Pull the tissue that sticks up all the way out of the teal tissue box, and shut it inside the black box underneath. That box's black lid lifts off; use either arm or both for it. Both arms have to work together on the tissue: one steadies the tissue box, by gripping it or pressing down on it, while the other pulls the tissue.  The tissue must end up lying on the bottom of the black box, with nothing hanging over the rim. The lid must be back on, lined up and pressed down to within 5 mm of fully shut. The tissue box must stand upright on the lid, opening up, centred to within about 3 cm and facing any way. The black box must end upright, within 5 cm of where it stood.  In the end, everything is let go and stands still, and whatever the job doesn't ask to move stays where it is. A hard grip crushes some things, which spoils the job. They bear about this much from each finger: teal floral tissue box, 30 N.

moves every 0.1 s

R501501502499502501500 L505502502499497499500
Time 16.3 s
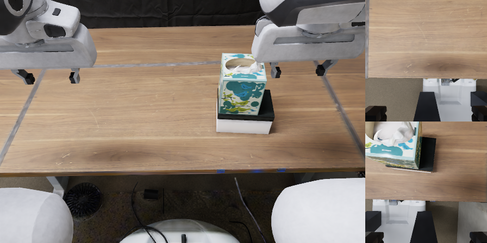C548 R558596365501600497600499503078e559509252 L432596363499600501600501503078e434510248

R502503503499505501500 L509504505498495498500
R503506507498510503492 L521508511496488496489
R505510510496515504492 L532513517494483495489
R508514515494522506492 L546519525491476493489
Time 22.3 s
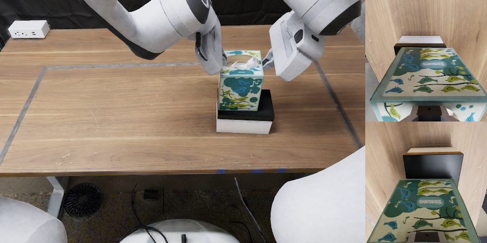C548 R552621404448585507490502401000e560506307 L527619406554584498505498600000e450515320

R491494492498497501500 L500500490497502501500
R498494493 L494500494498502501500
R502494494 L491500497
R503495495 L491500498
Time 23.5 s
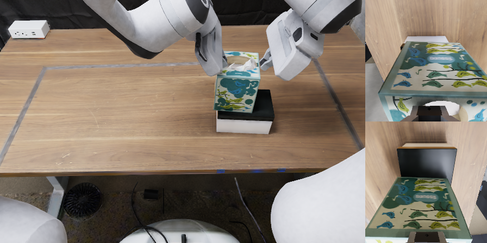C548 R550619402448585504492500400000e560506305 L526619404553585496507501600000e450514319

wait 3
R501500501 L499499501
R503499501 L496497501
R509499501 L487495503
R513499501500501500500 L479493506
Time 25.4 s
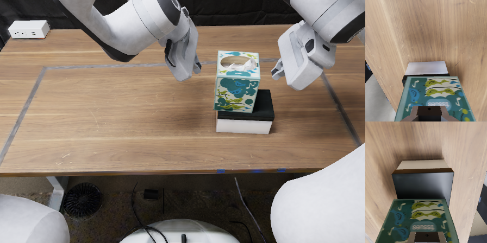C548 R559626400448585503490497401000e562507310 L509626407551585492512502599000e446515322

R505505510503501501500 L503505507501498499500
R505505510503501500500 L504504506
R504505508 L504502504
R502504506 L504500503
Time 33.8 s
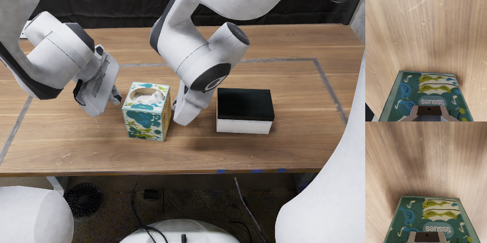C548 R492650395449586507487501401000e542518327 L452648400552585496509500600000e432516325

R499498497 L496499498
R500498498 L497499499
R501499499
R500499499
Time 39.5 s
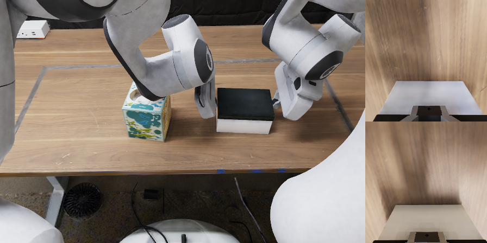C548 R566656401463593503492500400000e563518330 L522656403537593497506501600000e459529335

R487500497 L514500502
R487499497 L514498501
R487497496 L514496501
R487490495 L513489500
R487483494 L512482499
R488475493 L511473499
R488470493 L511465498
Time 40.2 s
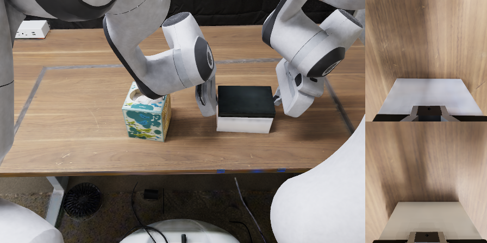C548 R566652402465593504491501400000e563516327 L522654404537593498505500600000e459528334

R487472492 L510465496
R486476492498499502500 L509468495
R484485491498498503500 L507477493498502501500
R483493490497498503500 L506484492498503501500
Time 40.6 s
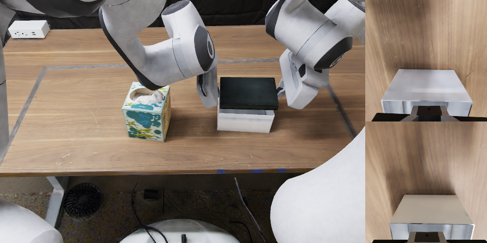C548 R567645402466594506490503401000e563513322 L523647405538592499505499600000e458526332

R483498490497498503500 L506489491498503501500
R483500491497498503500 L506491491498502502500
R484500492497497503500 L507491491498502501500
R484500492497497503500 L507491492499502501500
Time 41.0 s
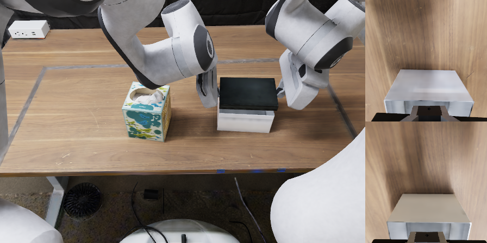C548 R567645402465594506490502401000e562513322 L523647405538592498505500600000e458525331

R485499493497498503500 L507491493
R485499494498498503500 L508491493
R486499495498498502500 L508492494
R486499495498498502500 L508492494
R486499495498498502500 L509492494
R486499495498498502500 L509492494
R486499495498498502500 L509492494
R486499495498498502500 L509492494
R486498495498498502500 L509492494
R486498495498498502500 L509492495
R486499495498498503500 L509492495
R486499495498498503500 L509493495
R488499504498498503500 L511493503
R490499513498498503500 L513493512
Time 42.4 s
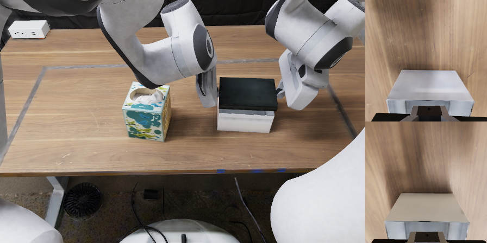C548 R566645401465594505491502400000e562513322 L522647405538593498505500600000e458525331

R495500533498498502500 L517493532
R500502551498498502500 L522494550
R505506565498499502500 L526498564
R507511573497499502500 L529503572
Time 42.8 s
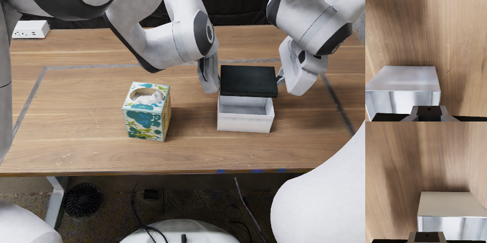C548 R568642411465593506491503400000e563515325 L524643414537593499505499600000e458527333

R509516575497499502500 L530509575
R509519576497498502500 L531512575
R509529570497498502500 L530523570
R508538565497498502500 L529532565
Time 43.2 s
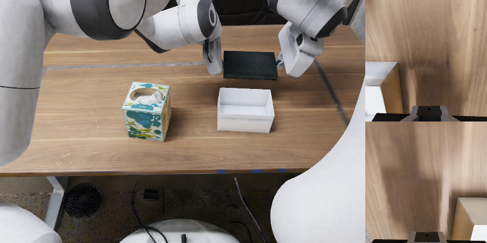C548 R573644433465594505491502400000e564526339 L529645436538593498506500600000e462542344

R505549553497499502500 L526543554
R502556544497499503500 L524550544
R499558531498498503500 L520552531
R496556521498498503500 L517551521
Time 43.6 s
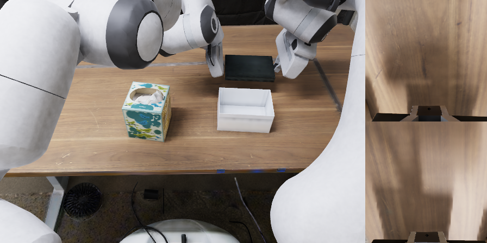C548 R576658443466594503491500400000e566539350 L532658447538593497506501600000e466560351

R493548514499498503500 L515542514
R492541511500499504500 L513534510
R491532510501499504500 L512524508
R490526510502499504500 L512517507
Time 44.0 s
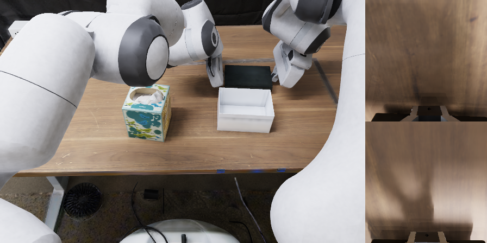C548 R576667444466594501491498400000e567546355 L532669448538593496506502600000e467570354

R491521509503499503500 L511512507
R491518508503499503500 L509509506
R493514507503498503500 L507506505
R495512507503498504500 L504505504
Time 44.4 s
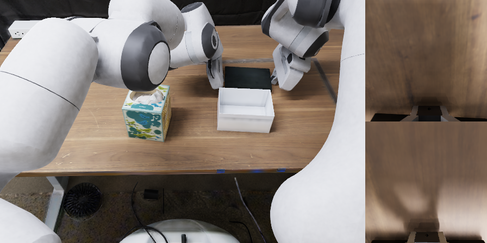C548 R577671445466594501491497400000e567549356 L533671449538593497505501600000e467573354

R501509506503498504500 L498504504
R507507505503499504500 L491502504
R511500505503499503500 L487495505
R515493504502499503500 L484488505
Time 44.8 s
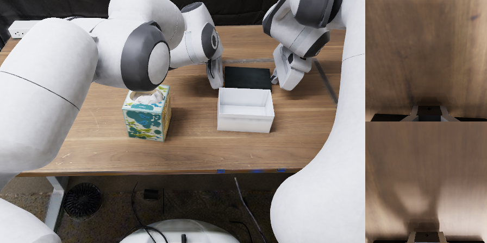C548 R578670445465594501491498400000e568549356 L532671449538593497505501600000e467572354

R513488504502499503500 L484483505
R510484502502499503500 L485479503
R508488500501498502500 L486484499
R506493498501498502500 L487490497499503501500
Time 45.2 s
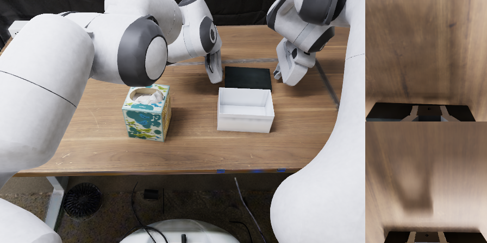C548 R579666447464593503491500400000e569547355 L531666451538592499505499600000e466570354

R505498497 L488496495499503502500
R506502496 L488499495498503502500
R506502496 L488500495498502502500
R506502496 L488499496499502502500
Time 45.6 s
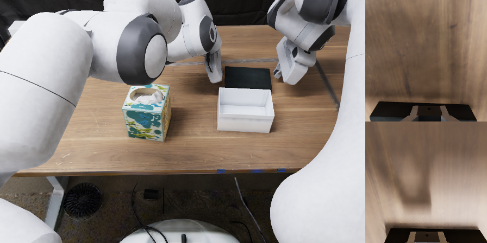C548 R579666447464593503491500400000e569547355 L531666451538592498505500600000e466569354

R506502496 L489498497
R504502497 L491497498
R502502499 L495498499
L498499499
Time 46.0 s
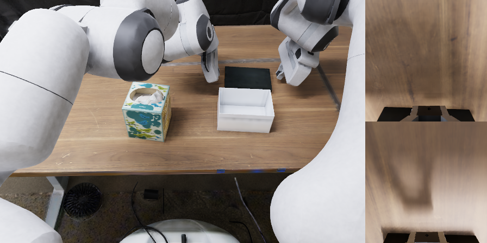C548 R581666446463593502493500400000e570547355 L528665450537593497506500600000e465567354

hold
L501501500
L502501501
L502501501
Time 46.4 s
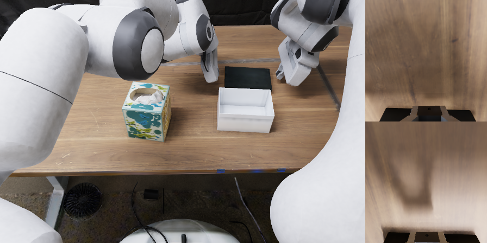C548 R581666446463593503492500400000e570547355 L528665450537593497507501600000e465566354

L502501501
L502501501
L502501501
L502501501
L502501501
L502501501
L501501502
L501501502
L501501502
L501501502
R500493501500500500514 L497495503
R499487501500500500506 L494490503
R496471501500500500506 L486476504
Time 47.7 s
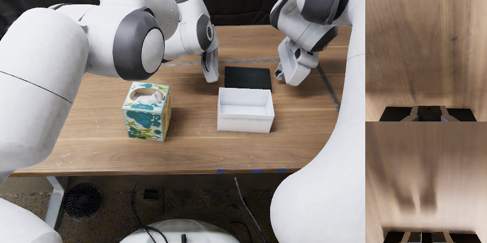C548 R580666446463593503493500400005e570546354 L528665450537593497507500600000e465566354

R494455500 L477463504
R484445494499500500511 L468452500499500499500
R476441486499500500509 L460447494
R460448471498498499514 L451451481497502497500
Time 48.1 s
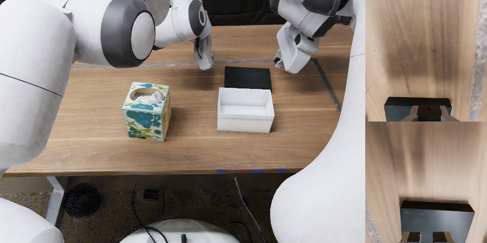C548 R576652448462592504494502400012e567540350 L521653454537593500505498600000e461558353

R447457458498496498509 L446456470497503495500
R437465448497495497514 L441464457496504492500
R433469443498495497509 L439469448496504490500
R433470442499495496515 L438471444496504489500
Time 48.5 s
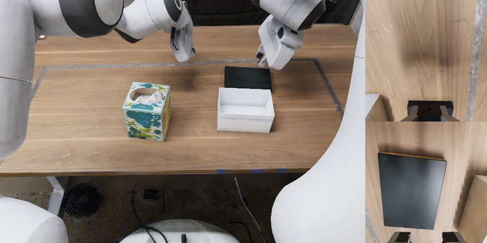C548 R556643437461592499500499400030e560528342 L504643448542591497508500600000e451543349

R434470442500495496510 L437471442497503489500
R436470443501495496515 L438471441498503488500
R437470444501495495509 L439470441498503488500
R438470445502495495515 L443472440498503489500
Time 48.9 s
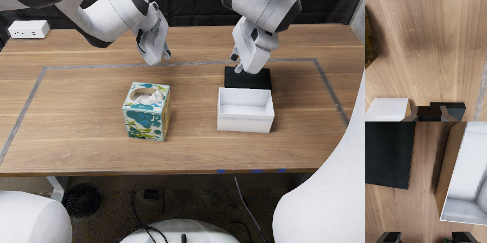C548 R535636424461592496507499400047e554518331 L485636436551586494510501600000e440530341

R438471445502495495510 L447473440499503489500
R439473447502495495514 L458478438499503489500
R440476449502494495508 L466483437499503489500
R443482453502494495510 L474488435499502490500
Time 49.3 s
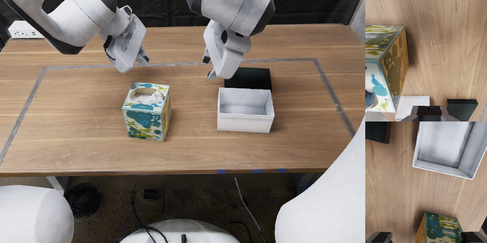C548 R516629411462592493513498401062e550512321 L472632424557581491512502599000e433521332

R445488457503494495506 L479491435500502490500
R447493460503494495509 L481492435500502490500
R448496463503494496506 L480492435500502491500
R450497465503494496508 L480491438501501491500
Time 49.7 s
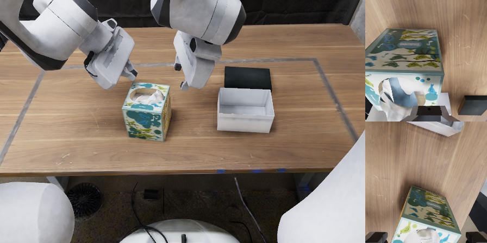C548 R496627400463593491521498402071e546510315 L465632408563577489514503599000e431515323

R452497468503494496505 L481491441501501491500
R464497475503495496506 L485491451501500492500
R474497481503497496500 L489491461501500493500
R489498489503499497500 L494492475502500495500
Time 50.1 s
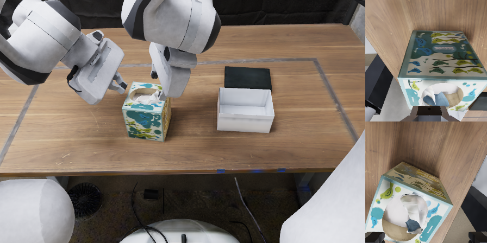C548 R481627391465593488527498404076e542510313 L459631394567573487516503599000e430511315

R499498495503500497500 L498492484502500496500
R504498498503501497500 L501493490502499496500
R505498499503501497500 L502494493502499496500
R505498499503501497500 L501494494502499496500
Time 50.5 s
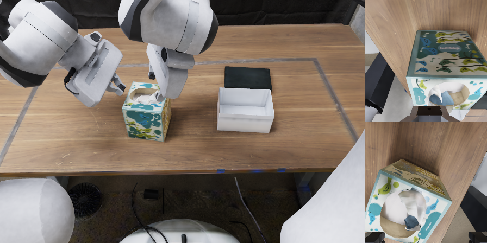C548 R480627390465593488528498404076e542510313 L459631392568572487516502599000e430510314

R505498499503501497500 L501495494502499497500
R504498498503501498500 L500495494
R502497497 L499496496
R501497498 L499497498
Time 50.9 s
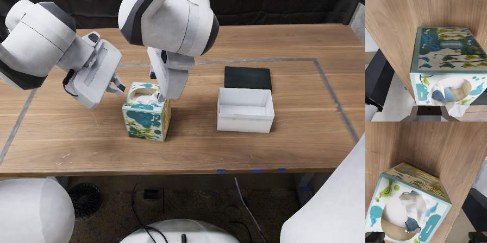C548 R481627390467594491527500404076e543510312 L459629391569571489515500599000e430509312

R501498499
hold
hold
hold
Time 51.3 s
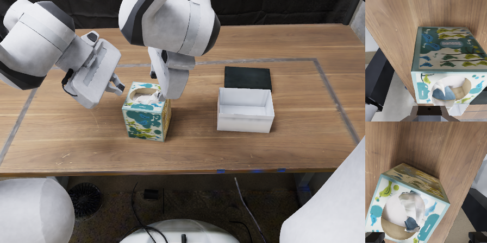C548 R481626390467594491526500404076e543509311 L459629390570571489515500599000e430509311

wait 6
R496504502 L503505500
R493507502 L505509498
R488515503500501500500 L508516497
R484522505 L511522495
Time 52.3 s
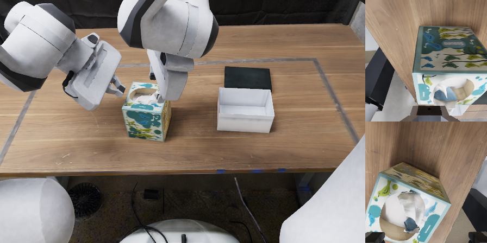C548 R480628389467594492527501404076e542510312 L459630390570570489515501599000e430509312

R485527505 L511524497
R486530505 L509524499500501501500
R489528505 L506522501
R491524505 L504520503
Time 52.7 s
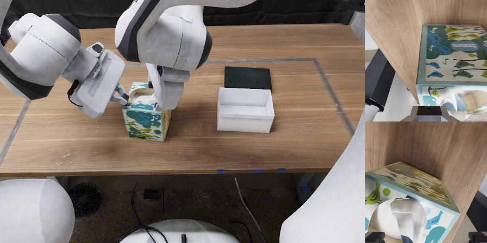C548 R479635389469595492526500403076e540512317 L461636388571569487516502599000e430511316

R492517505499501501493 L503519505
R492511505500501502493 L503518506502500503500
R492505505500501502476 L503515506502500503500
R492502504500500502485 L504512507
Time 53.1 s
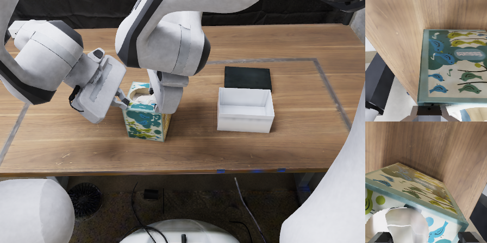C548 R479639390469595492525500403048e539514320 L461639387571569487516502599000e429512318

R492501503500500502470 L504509507
R493501503500500502488 L504508507
R493502502500500502491 L504508507
R494502502500500502509 L504508507
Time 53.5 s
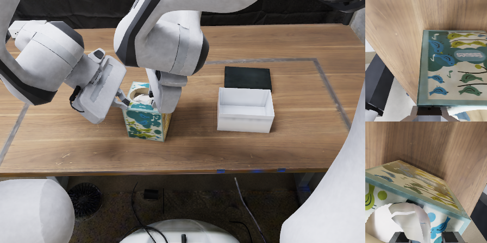C548 R477639390468594492525500403027e538514320 L461640388570570488516501599000e429512318

R497502502 L504507506
R499502502 L503507505
R501501502 L502506503
R502500501500500500482 L500506501
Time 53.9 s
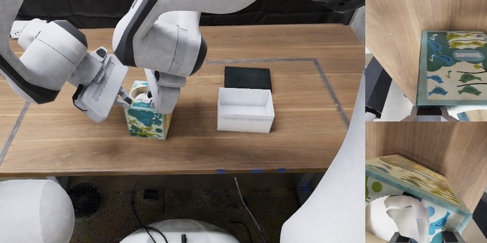C548 R477639391467594492525500403020e538515321 L462640389570571488516500599000e430512319

R501499500500500499482 L500506500
L499506499
L499506499
L499506499
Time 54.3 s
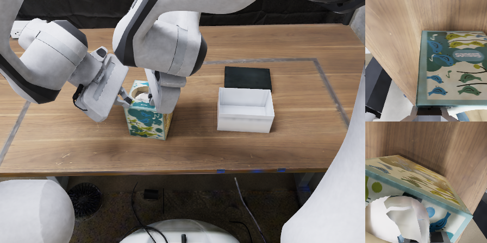C548 R477639391467594492525500403006e538515321 L462640389570571488516500599000e430512319

L499506499
R501499500500500500495 L499506499
R501499500500500500495 L499506499
L499506499
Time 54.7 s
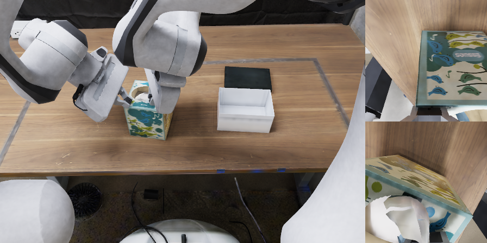C548 R477639391467594492525500403004e538515320 L462640389570571488516500599000e430512319

L499506499
L499506499
L499506499
L499506499
L499506499
L499506499
L499506499
L499506499
L499506499
L499506499
L499506499
L499506499
L499506499
L499506499
L499506499
L499506499
R500497499 L499508499
R500493499 L499511499
R500485500 L499511499
R500478500 L499511499
R501471499 L499511499
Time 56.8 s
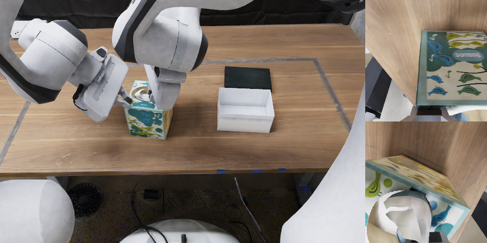C548 R477635392467594493526502403003e539513318 L462640389570571489516500599000e430512319

R501466499 L499511499
R501460499 L499511499
R502456498 L499511499
R502450497 L499511499
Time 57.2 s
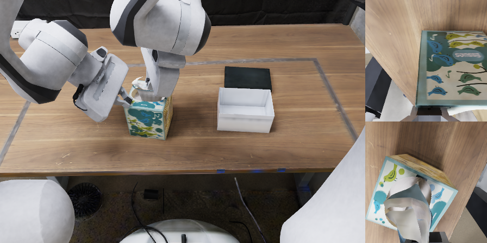C548 R476624392467594493526502403003e542510312 L462640389570571489516500599000e430512319

R502446496 L499511499
R501444496 L499511499
R501445495 L499511499
R501456496 L499511499
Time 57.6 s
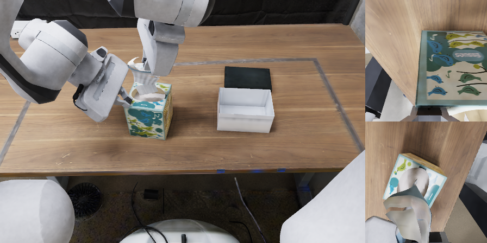C548 R476610391467594493526502403003e545507304 L462640389570571489516500599000e430512319

R502468496 L499511499
R502483498 L499511499
R501494499 L499511499
L499511499
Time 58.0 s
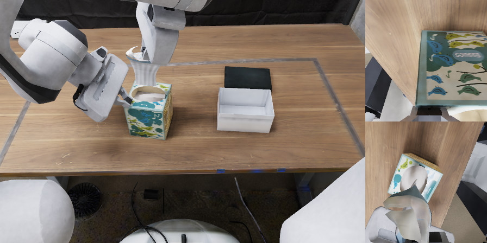C548 R477601390467594494525502403003e547505299 L462640389570571489516500599000e430512319

L499511499
L499511499
L499511498
L499511498
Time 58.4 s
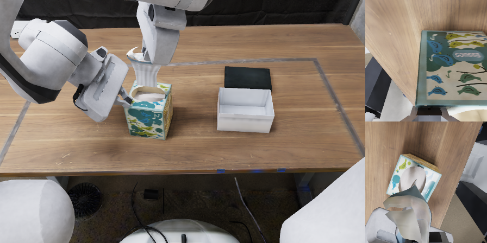C548 R477601390467594493525501403003e548505299 L462640389570571489516500599000e430512319

R498500501 L499511498
R497501501 L499511498
R496501501 L499511498
R497502500 L499511498
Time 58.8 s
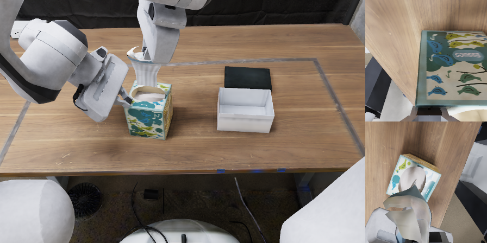C548 R477601390467594492525500403003e547505299 L462640389570571489516500599000e430512319

R497501500 L499511498
L499511498
L499511498
L499511498
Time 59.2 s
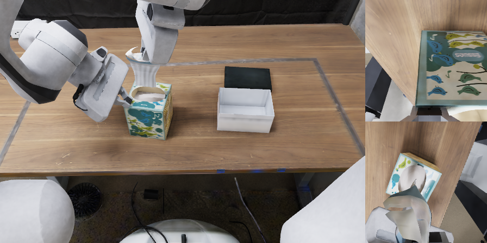C548 R476602390467594492525500403003e547505300 L462640389570571489516500599000e430512319

L499511498
L499511498
R507501502501496499497 L499507498
R513501503502492499497 L499503498
R529503508504481497497 L499494498
R542505512506472496497 L499485498
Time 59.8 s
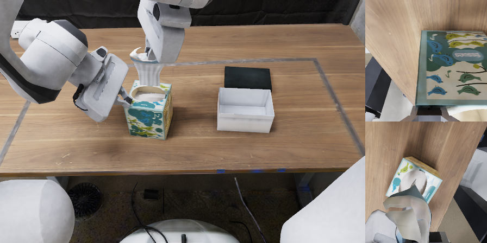C548 R479602391469595491531501405003e547505300 L462640389570571489516500599000e430512319

R554506515507464495497 L500475499
R560506517508461495497 L500466499
R562506518508458495497 L507463505499500502500
R561506517509457496497 L514462509499500504500
